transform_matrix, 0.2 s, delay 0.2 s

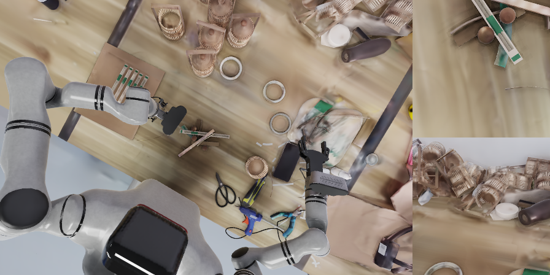R 429 -332 197, 79 20 -58, 25 -97 1, 66. L 248 203 90, -1 4 -100, -99 16 2, 23. Camera 295 20 961, -5 -3 -100, 50 -86 0
right matrix: 0.559 0.249 0.791 0.429 0.151 -0.968 0.198 -0.332 0.815 0.008 -0.579 0.197; gripper: 0.066
left matrix: -0.158 -0.987 -0.015 0.248 -0.987 0.158 0.037 0.203 -0.035 0.020 -0.999 0.090; gripper: 0.023

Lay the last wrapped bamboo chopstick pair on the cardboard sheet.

left matrix: 0.134 -0.991 -0.018 0.228 -0.990 -0.135 0.043 0.155 -0.045 0.012 -0.999 0.092
